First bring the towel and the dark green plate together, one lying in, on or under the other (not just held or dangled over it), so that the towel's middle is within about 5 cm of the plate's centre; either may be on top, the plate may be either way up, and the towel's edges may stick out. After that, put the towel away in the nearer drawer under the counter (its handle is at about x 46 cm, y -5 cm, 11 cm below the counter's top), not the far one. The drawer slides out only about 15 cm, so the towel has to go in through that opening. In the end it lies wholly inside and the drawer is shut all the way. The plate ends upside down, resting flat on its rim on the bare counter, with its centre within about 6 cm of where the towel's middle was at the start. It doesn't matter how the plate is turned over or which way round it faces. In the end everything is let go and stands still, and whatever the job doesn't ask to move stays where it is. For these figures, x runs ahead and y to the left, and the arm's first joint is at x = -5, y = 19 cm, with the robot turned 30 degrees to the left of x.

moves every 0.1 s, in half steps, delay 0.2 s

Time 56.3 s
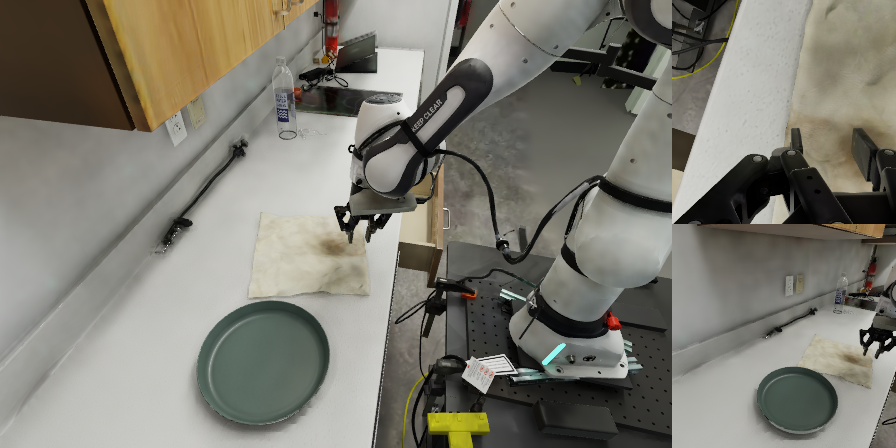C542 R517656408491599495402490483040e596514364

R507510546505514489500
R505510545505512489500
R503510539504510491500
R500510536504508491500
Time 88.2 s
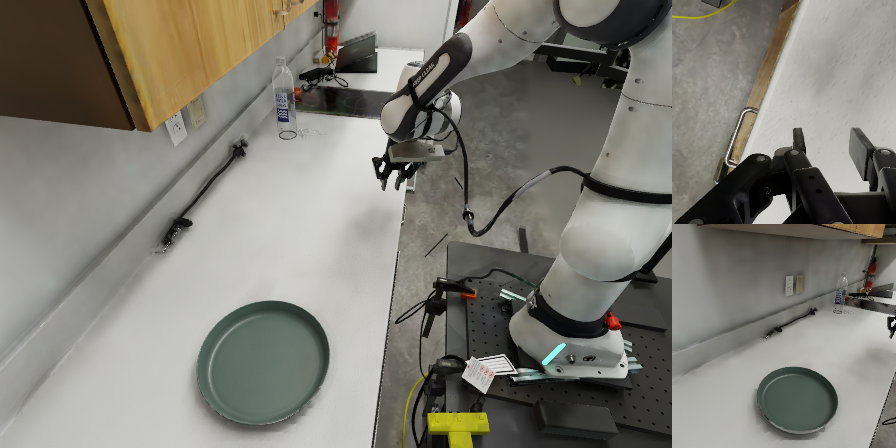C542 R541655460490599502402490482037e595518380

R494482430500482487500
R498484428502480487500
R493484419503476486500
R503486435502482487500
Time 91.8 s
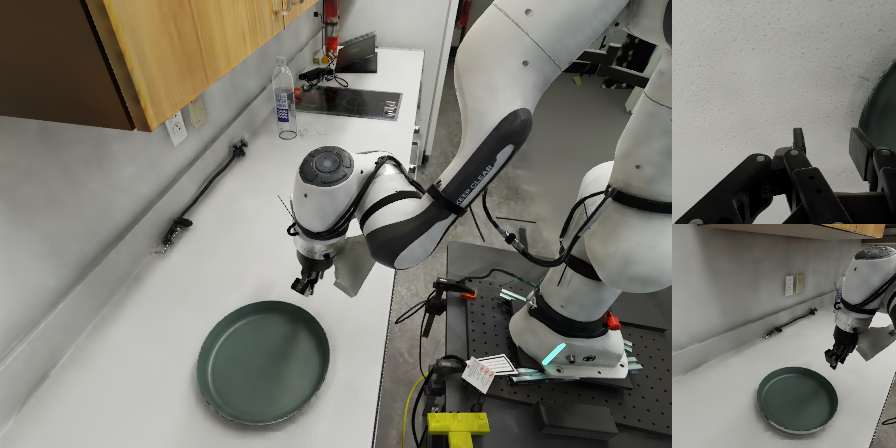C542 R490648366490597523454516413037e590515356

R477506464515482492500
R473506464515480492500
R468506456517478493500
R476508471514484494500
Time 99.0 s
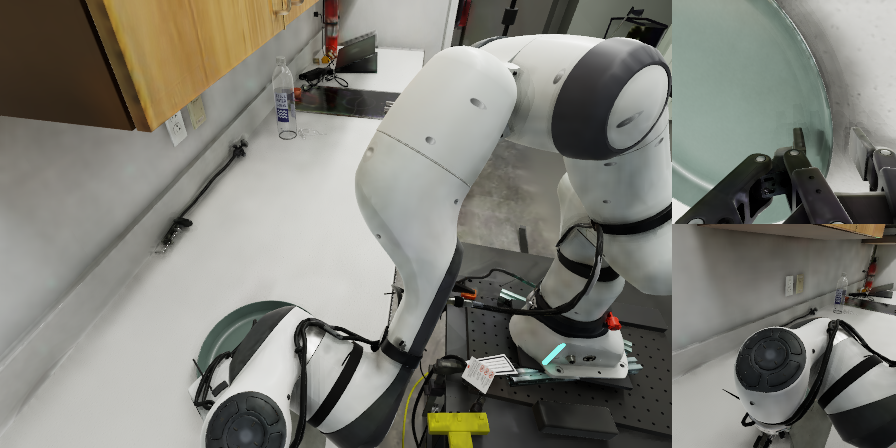C542 R466666306481592535495535406035e556537342

R500500500498500499477
R498500499498500499487
hold
hold
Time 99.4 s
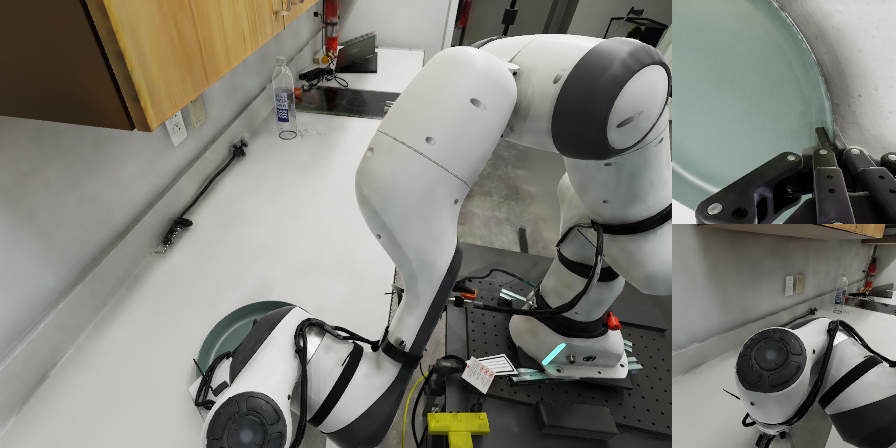C542 R466666307481592535495535406004e556537342

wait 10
R499466497485502499497
R498430499471502499497
R498400504462502501497
R504384511456502503497
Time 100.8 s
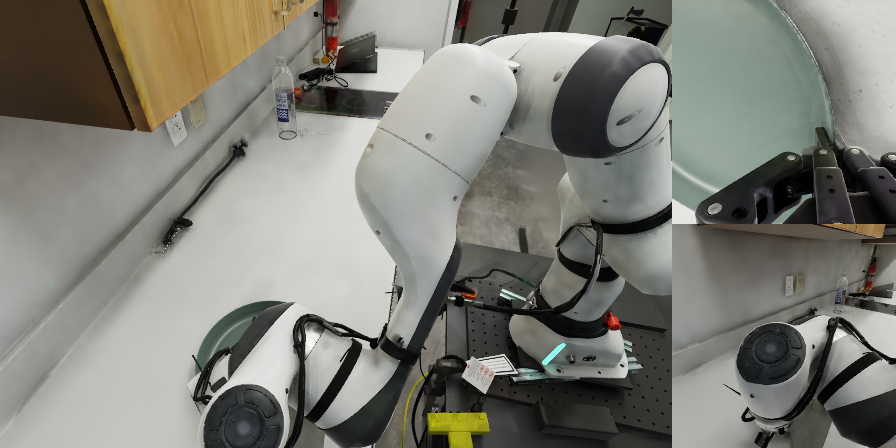C542 R465664307482593532494532405004e557536343

R514384522458500504497
R522386533460500505497
R528390543462500506497
R530394548462500504497
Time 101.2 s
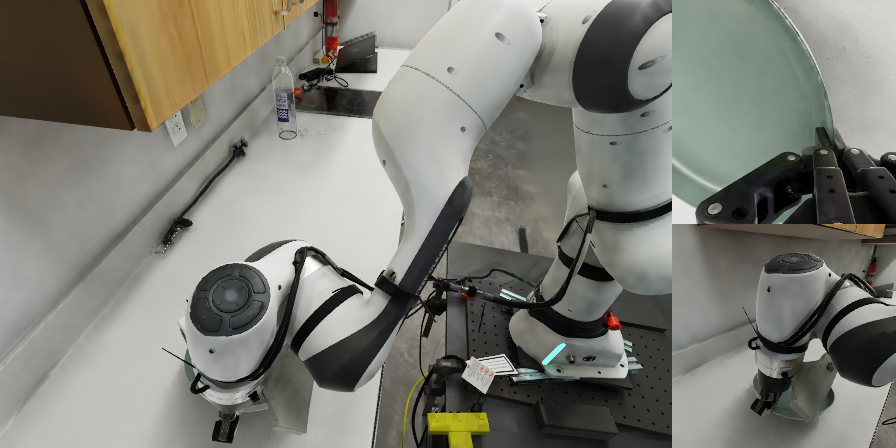C542 R462649307481598508491507401004e565528351

R533400556462500504497
R533404561464500505497
R533410565463500507497
R534414568463500507497
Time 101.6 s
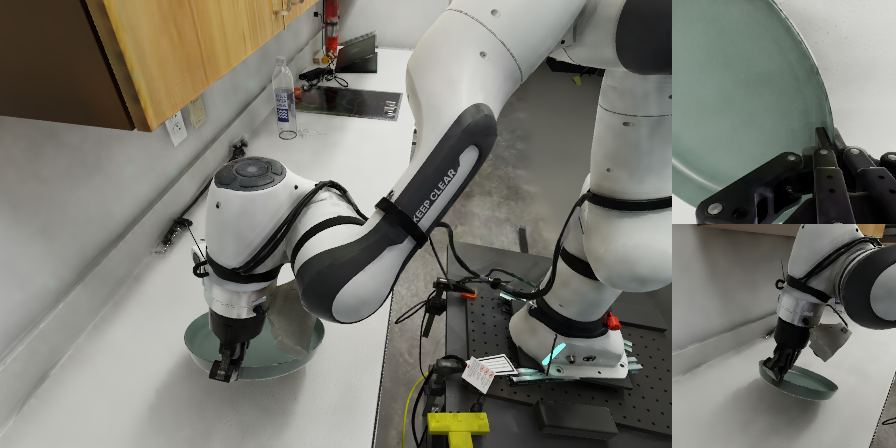C542 R462634314479596484488481402004e577521357

R535420570463498507497
R539422570464498505497
R540428568464496505497
R538432563464496505497
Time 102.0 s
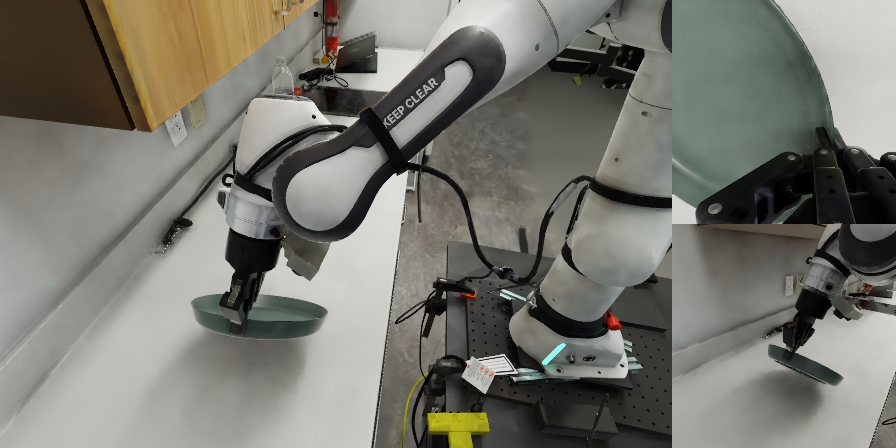C542 R464623326474589463486459410004e588516357

R533448543471494504497
R532452544471494504497
R531454546467494504497
R529460536472494502497
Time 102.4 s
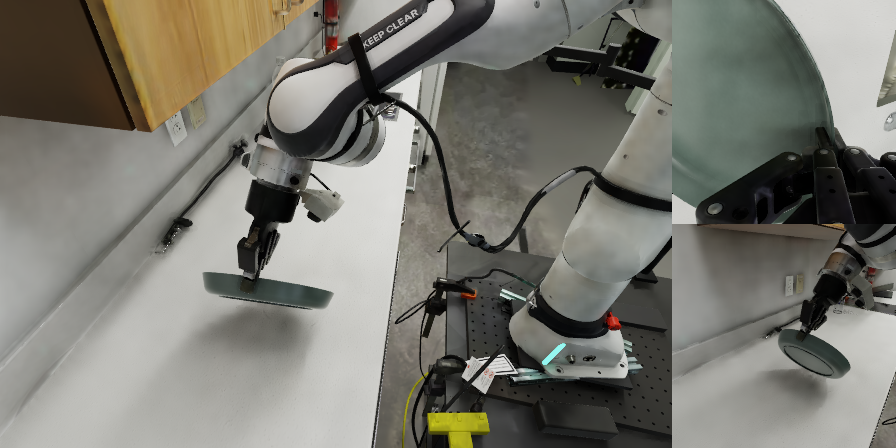C542 R467615339470580448486443419004e593514355

R528460547470496503497
R526460551466496506497
R522462537471496506497
R521466548466494506497
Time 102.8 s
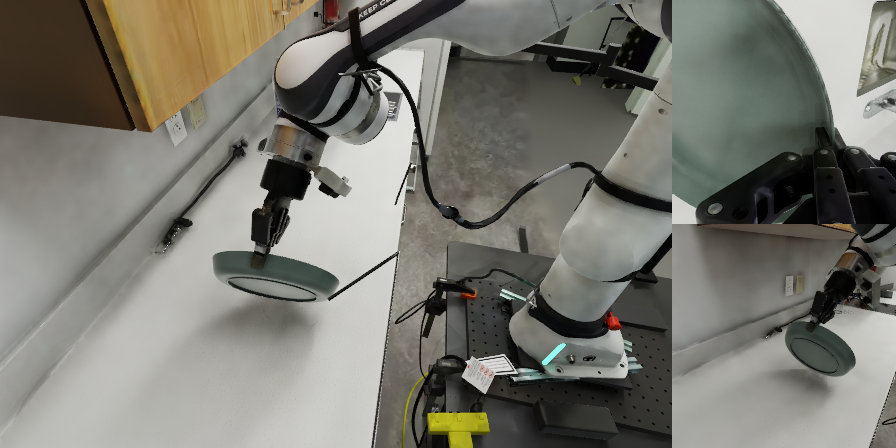C542 R470612348468571438487431428004e594514358

R521470553464494505497
R516474541467494504497
R513478551463494507497
R512480557459494507497
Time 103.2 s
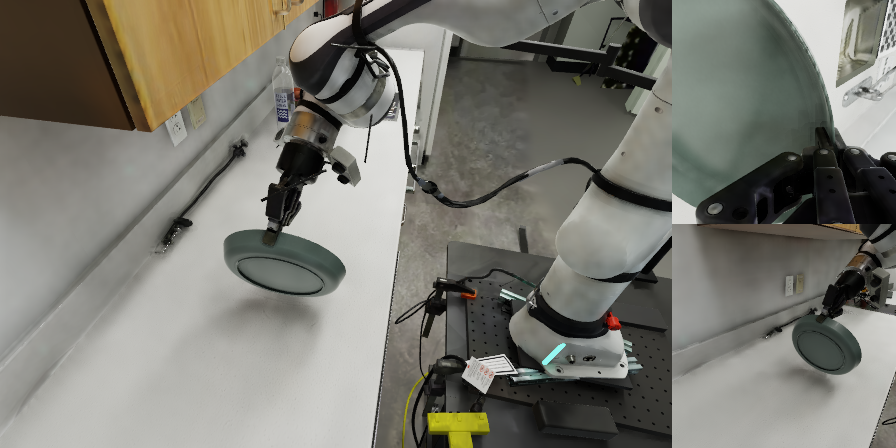C542 R474609359464561429488422439004e595514362

R508480546463494507497
R509484555461494508497
R509486560458494508497
R506486547463494507497
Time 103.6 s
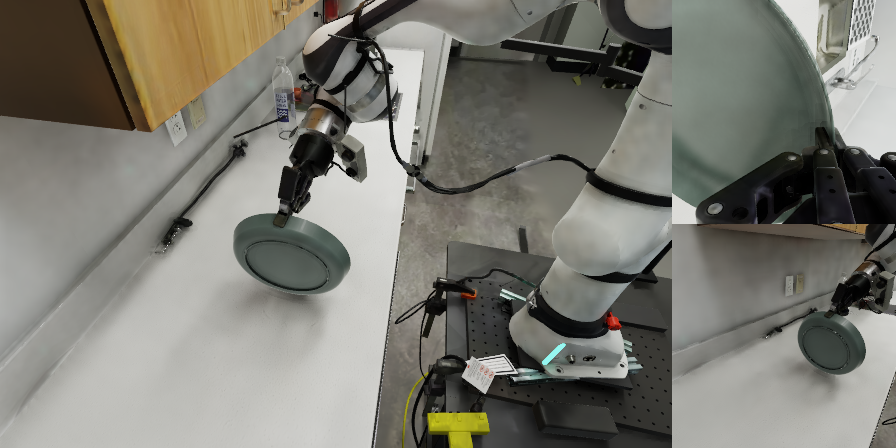C542 R477608369462548421489413452004e593516370

R508488557461494508497
R510490563457494510497
R508486548464492509497
R508492553463494508497
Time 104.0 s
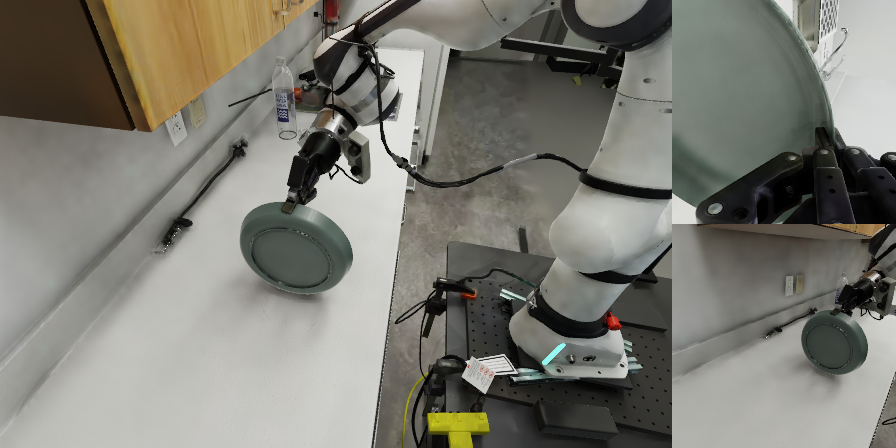C542 R479609379459534415491406467004e590520381

R507496550464494509497
R507498546464492509497
R503498530474492507497
R504502524477492506497
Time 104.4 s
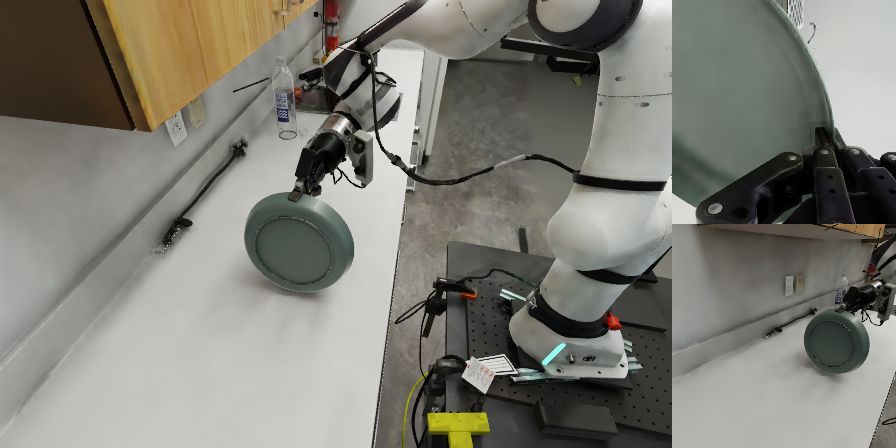C542 R481610389457519412494402481004e588525391

R502504519479492506497
R504506515481492506497
R505508513482492505497
R505508512484492506497
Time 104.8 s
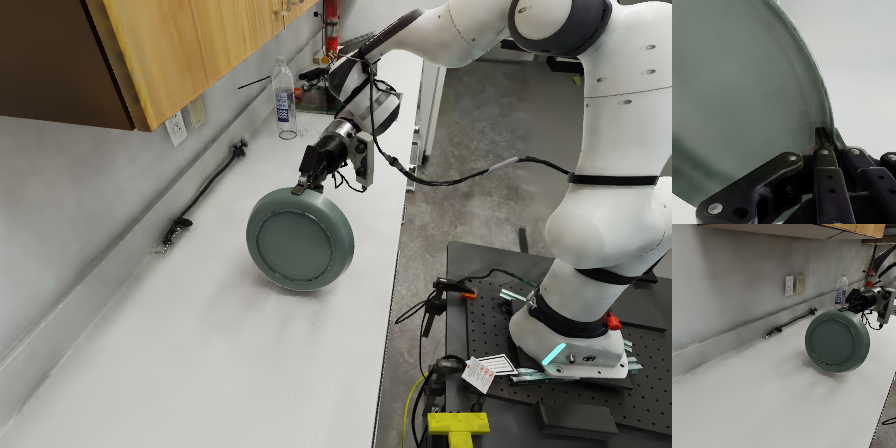C542 R482611394456509411497400491004e587530398

R505508509485492504497
R505510507487492505497
R506510505487492505497
R505510503488492503497
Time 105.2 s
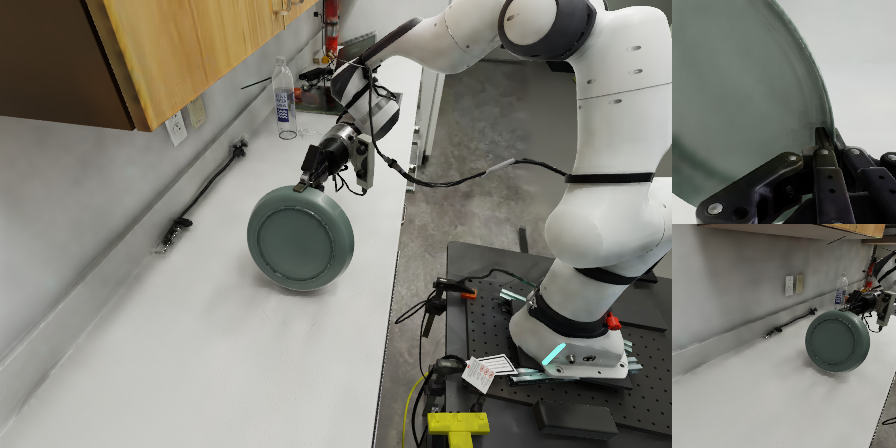C542 R482612398455503411499400497004e587534403

R504508497490492502497
R503506495493492501497
R503506490496490500497
R503504488497490501497
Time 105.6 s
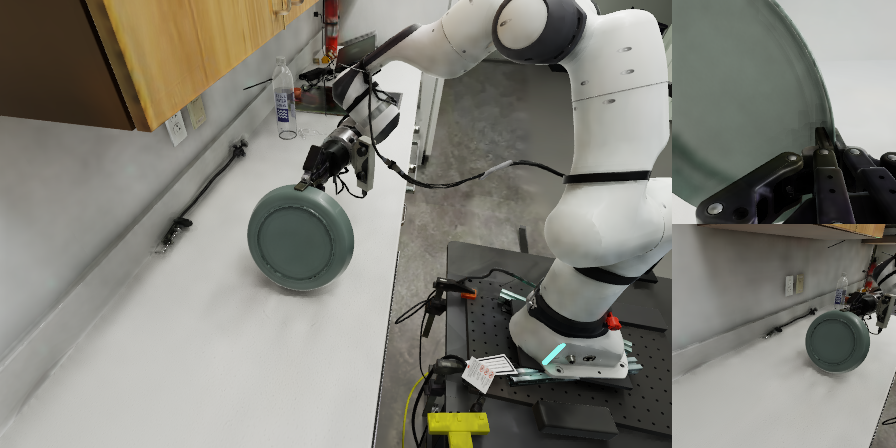C542 R483612400455499411500400502004e587536405

R503504488497490501497
R503504488497490501497
R503504488497490501497
R507504490500492500497
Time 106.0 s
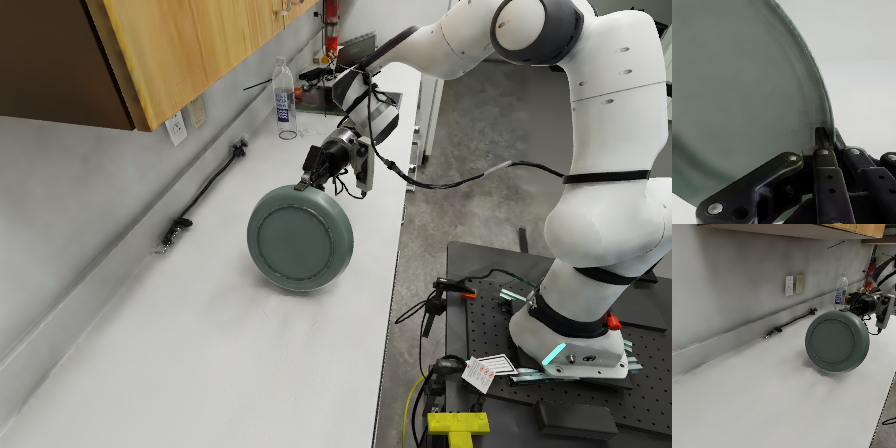C542 R482612400455498411500400502004e586537406

R507502495501494498497
R507502499
R507502499
R504502500
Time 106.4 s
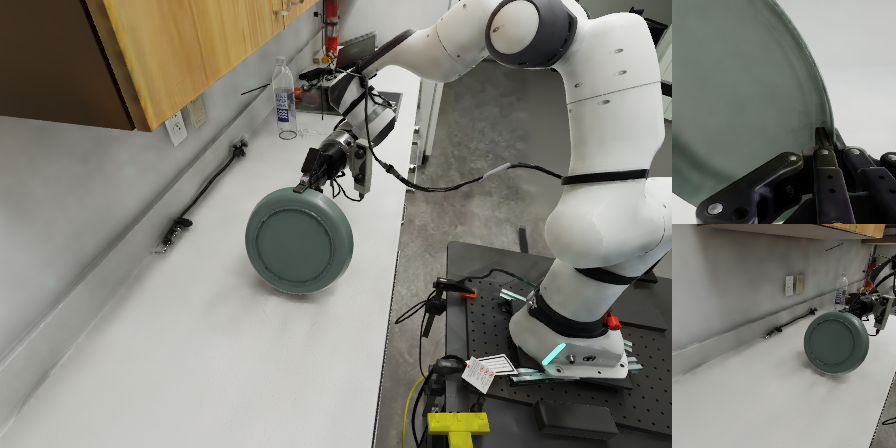C542 R482613398458496409501400504004e585539407

R504502500
hold
hold
R502490501501500498540
R502478501501500498540
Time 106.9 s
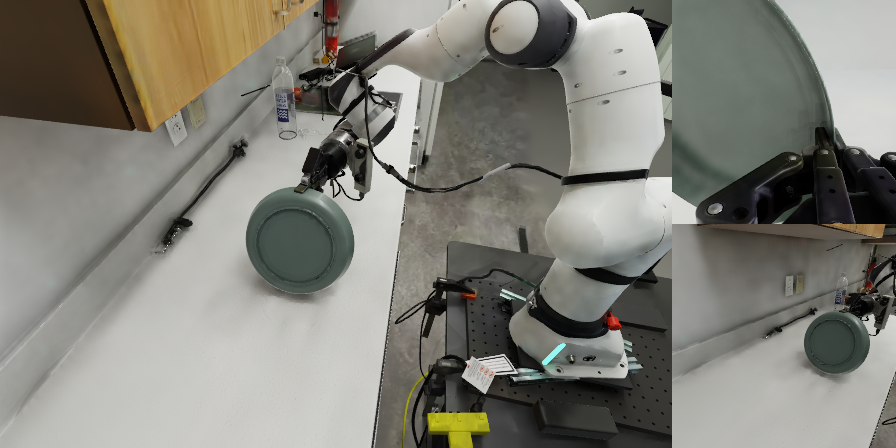C542 R483613398459496409501400503004e585539407

R502466501501502498540
R499454502500502500540
R499466506508502497540
R501482512516502494540
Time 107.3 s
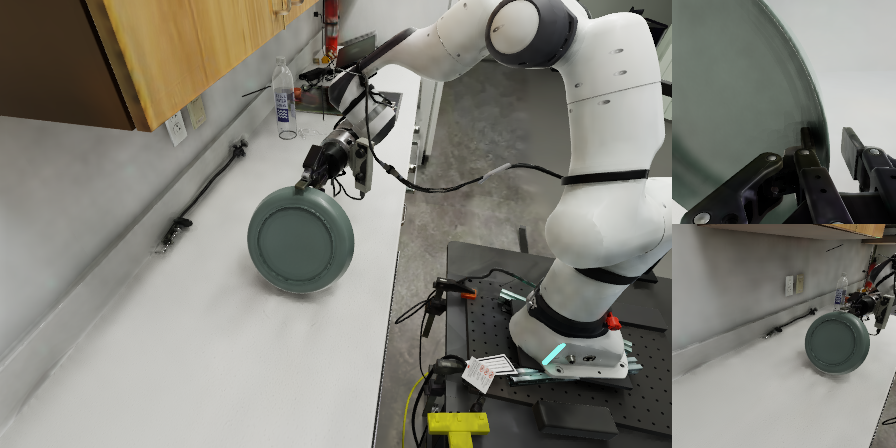C542 R483613399459498409501400502030e585538406

R504504529521502493533
R504522542527504491524
R504534551527504491514
R501542554529504492505
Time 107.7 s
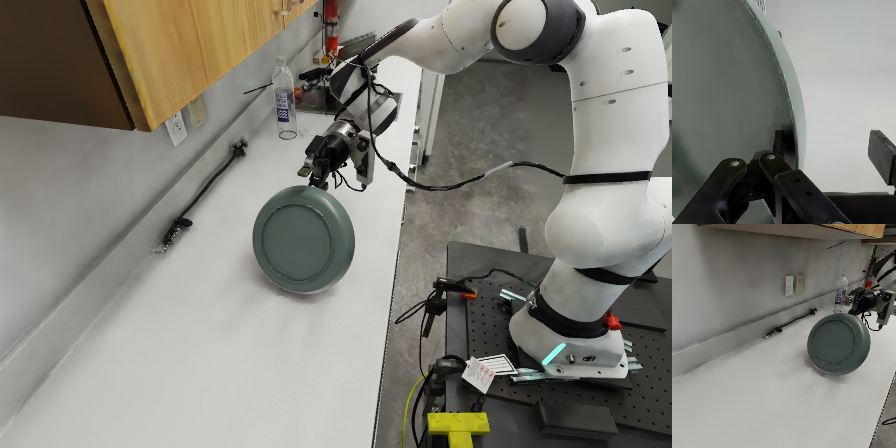C542 R485612401460505408499400495067e586536405

R500546551528504493500
R496548549527504495500
R495552547526502497500
R495556547525502499500
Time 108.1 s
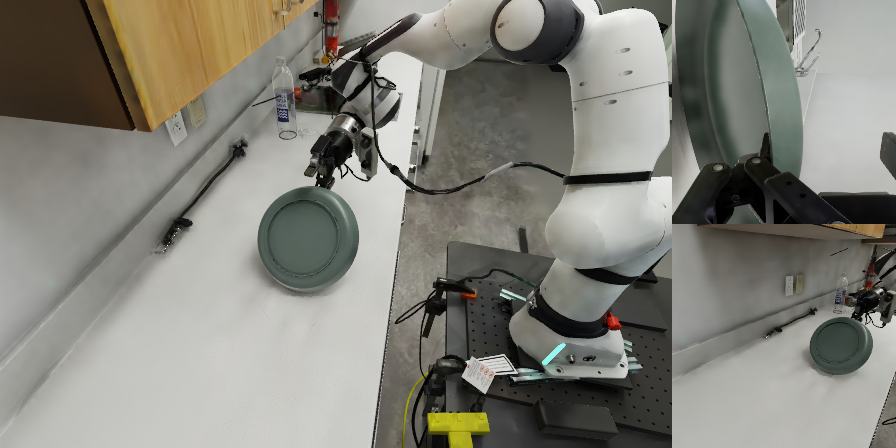C542 R487620409460520411494402480077e586536405

R493560546525502499500
R491562545524502501500
R491564540524502501500
R492564539523500502500
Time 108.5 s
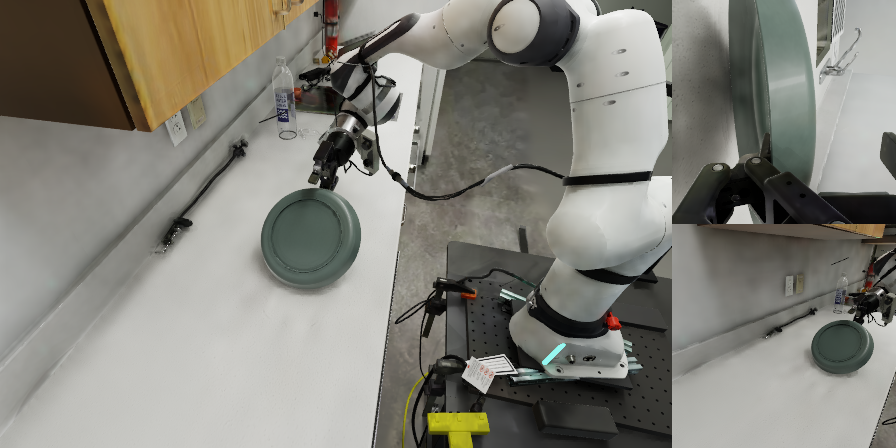C542 R489628416461534414490406467077e585537405

R491564536521500502500
R490564533521500502500
R489564532521502502500
R489564528521502502500
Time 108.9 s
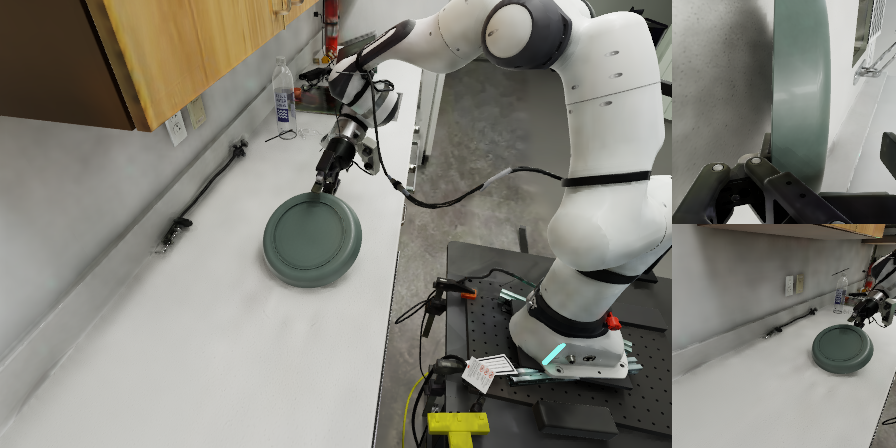C542 R491638421463545419488411456077e584538406

R488562525520500501500
R489560522520500501500
R489558517517500502500
R490556515517500502500
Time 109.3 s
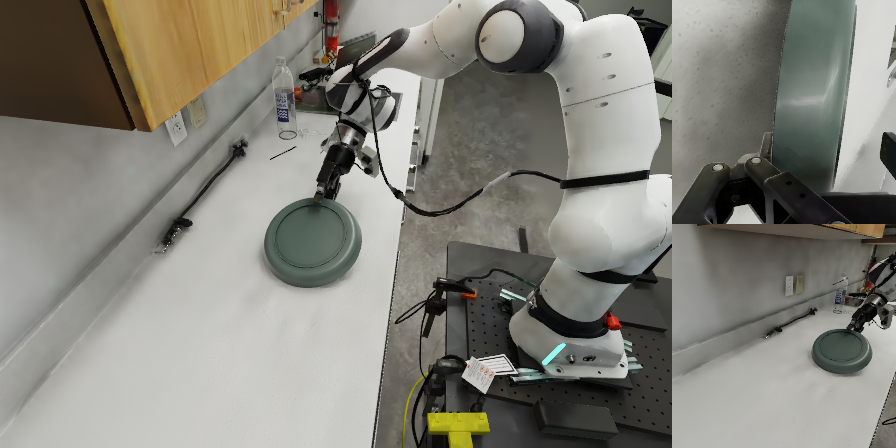C542 R491648426464555425486417447077e582540406

R492552512514502503500
R491550509514502503500
R493544505513502502500
R495538502513500502500
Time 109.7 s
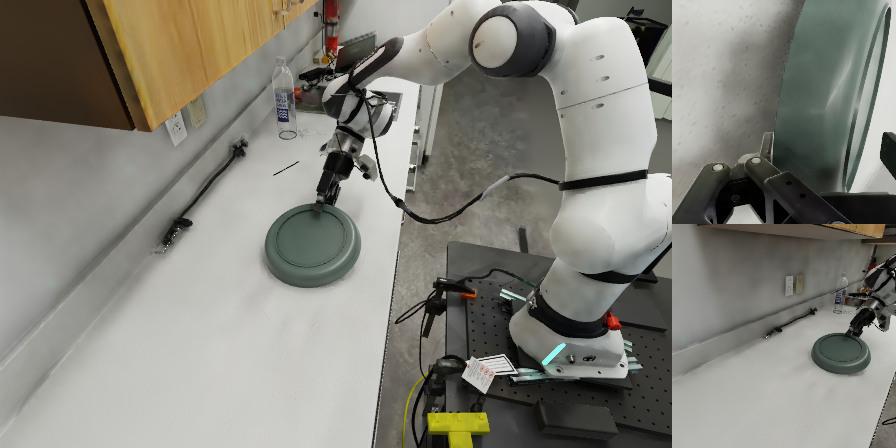C542 R491656429465562429485422439077e580542407

R496526505507500504500
R497514510
R498506517
R498504523
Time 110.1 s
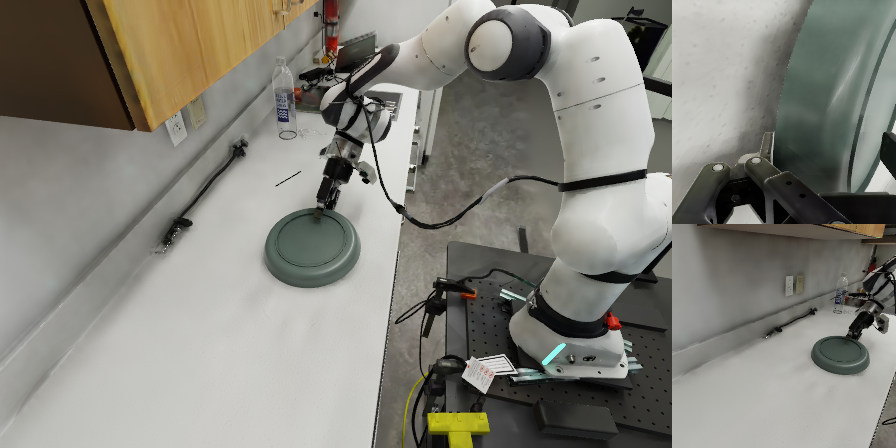C542 R491661430466566433484425435077e579543407

R494502526
R494500526
R493498523
R495498524496500505500
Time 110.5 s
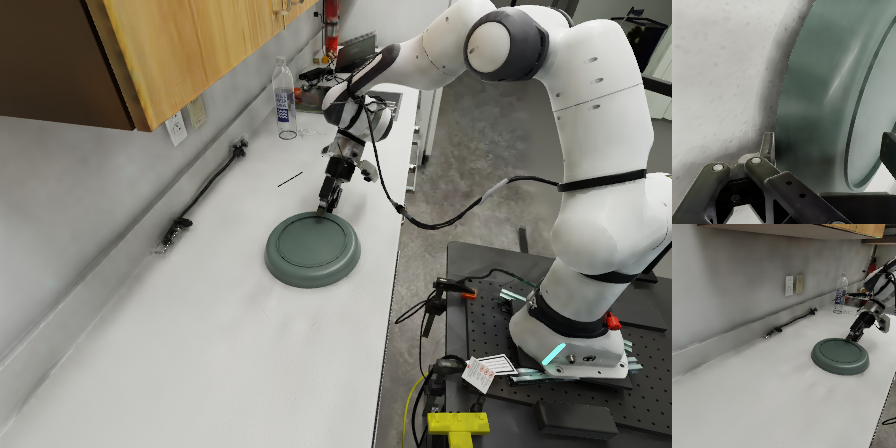C542 R493662434466567434484427434077e579543407

R498488532496500505500
R500480542496500505500
R502464555495502506500
R503452562493502505500
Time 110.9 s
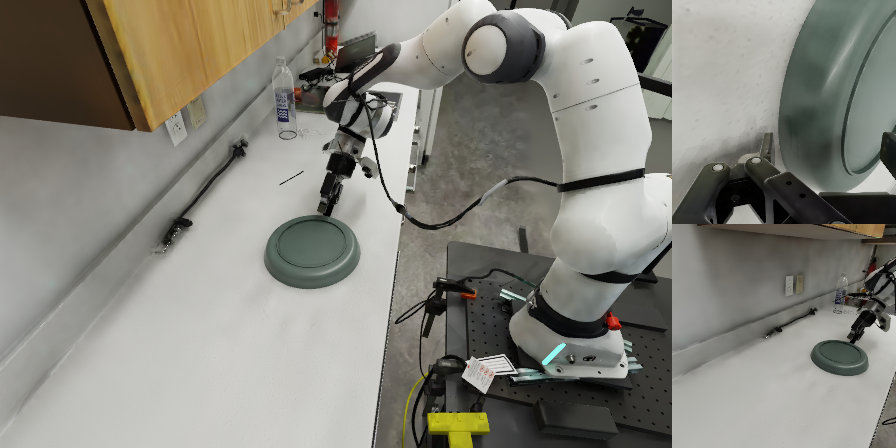C542 R493662438466568435484427433077e579544409

R502430559494502504500
R500414555494502504500
R497400547493504501500
R497390543493504501500
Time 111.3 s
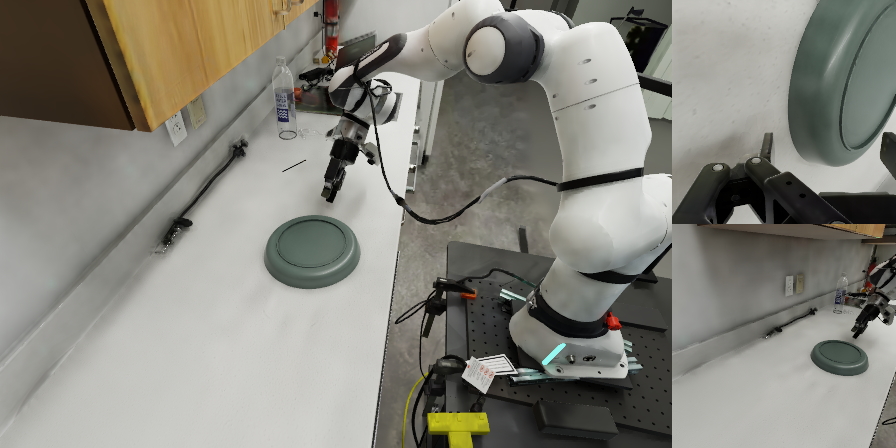C542 R496655447465567435486427433077e581545410

R496416527496504500500
R497446512
R496474500
R495490491493502501500
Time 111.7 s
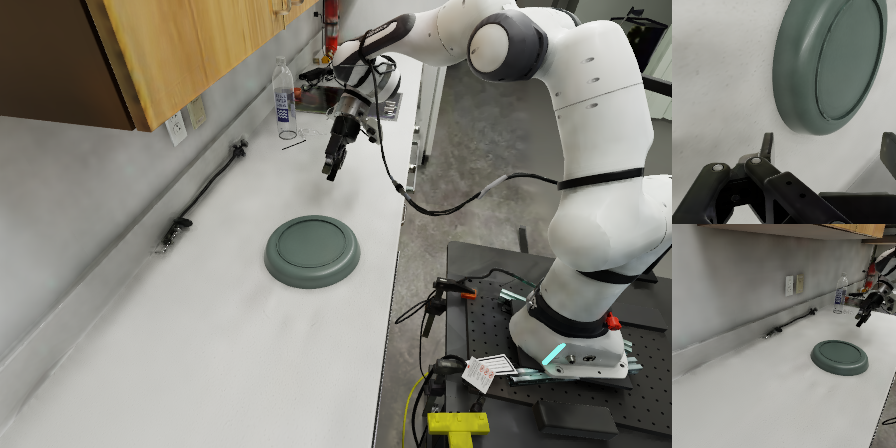C542 R496642454465567435486427433077e583544411

R495494491493502501500
R493494492493502501500
R494494495495504502500
R493494496
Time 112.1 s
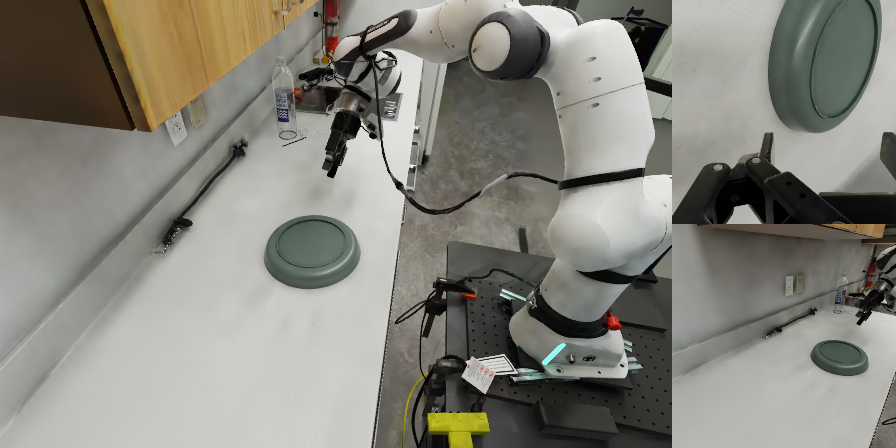C542 R496640454465567434485427433077e583544410

R492496498
R492496498
R492498498
R494498499
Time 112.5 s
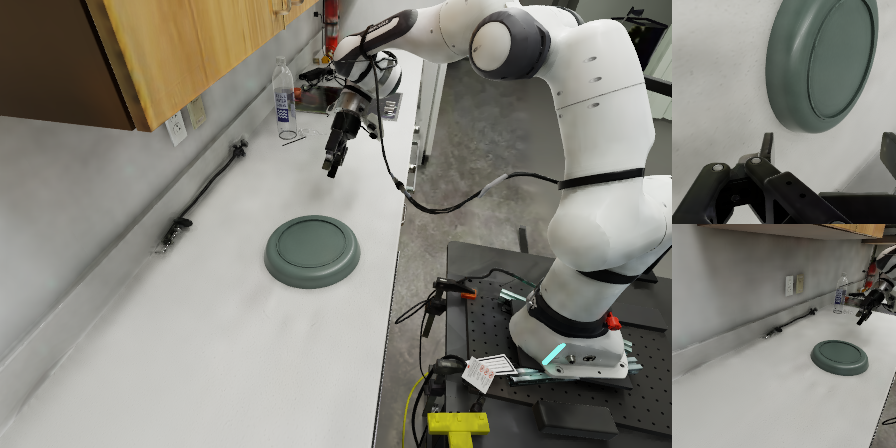C542 R496640454465566434485426434077e583544411

R496500498
R498500499
hold
hold
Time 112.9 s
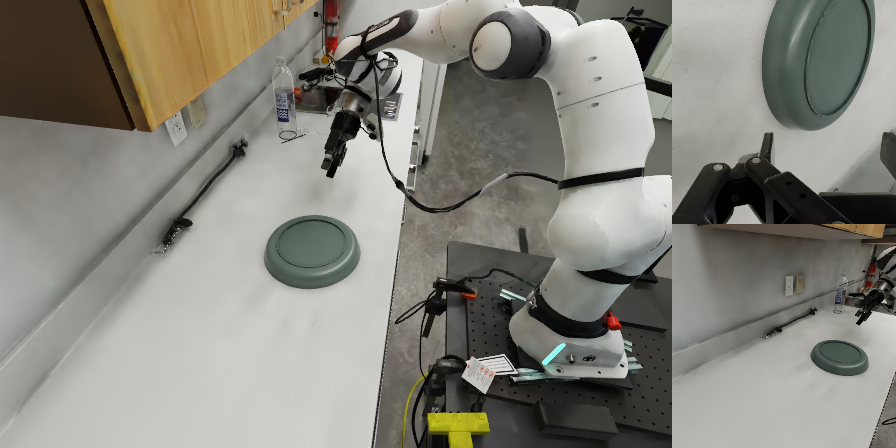C542 R496640454464565433485425435077e584544411

hold
hold
hold
hold
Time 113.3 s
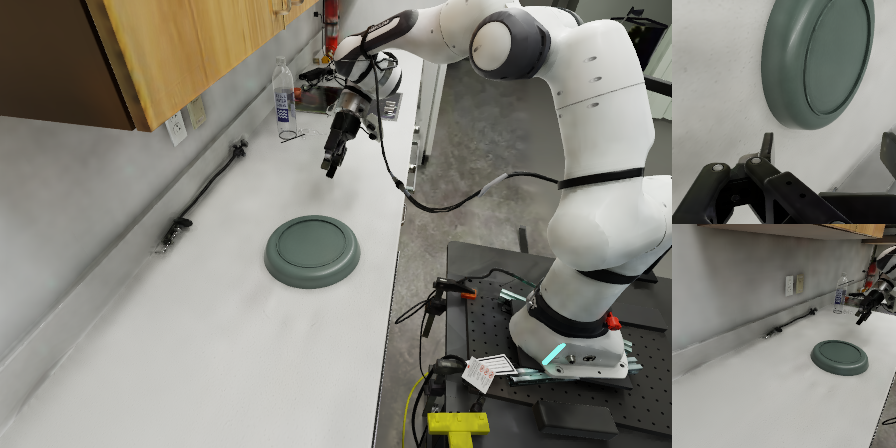C542 R496640454464565433485425436077e584544411

hold
hold
hold
hold
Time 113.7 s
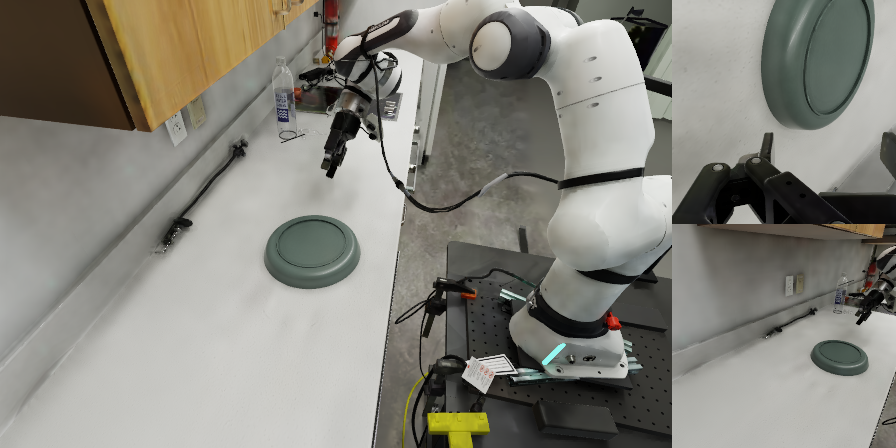C542 R496640454464565433485425436077e584544411

hold
hold
hold
hold
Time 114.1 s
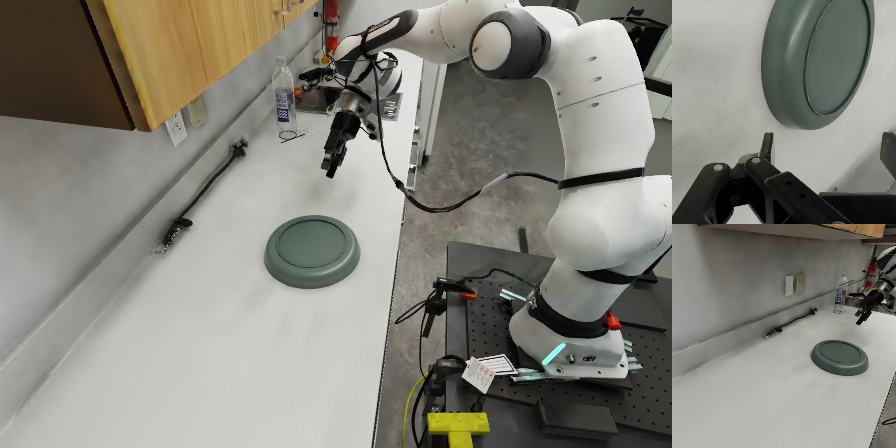C542 R496640454464565433485425436077e584544411

done
